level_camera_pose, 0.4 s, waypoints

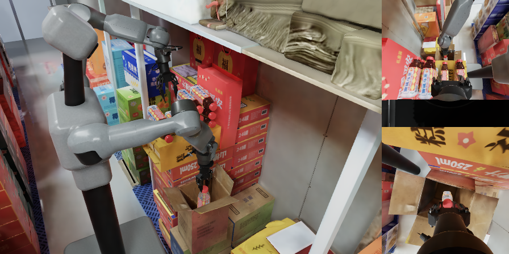R 63 1065 1023, 0 100 0, 74 0 68, 38. L -105 641 1225, 18 94 -30, -86 0 -51, 65. Camera 1428, 0 55 83, 100 0 0
R516766506500600500574500568038 L474660556518594470414500449065

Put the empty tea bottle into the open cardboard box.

R516791505500600500574500568026 L474660556518594470414500449066
